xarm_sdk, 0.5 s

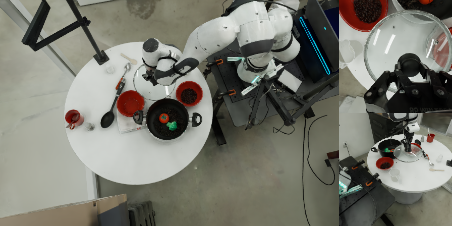R 535 -116 170, 1 -1 -100, 96 27 0, 47. Camera 626 450 1430, -8 -26 -96, -95 31 0
arm.set_servo_cartesian([535.2, -116.2, 169.9, 179.8, 0.4, 105.6])
arm.set_gripper_position(452)

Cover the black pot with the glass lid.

arm.set_servo_cartesian([530.8, -48.4, 203.3, 180.4, 0.2, 92.4])
arm.set_gripper_position(60)
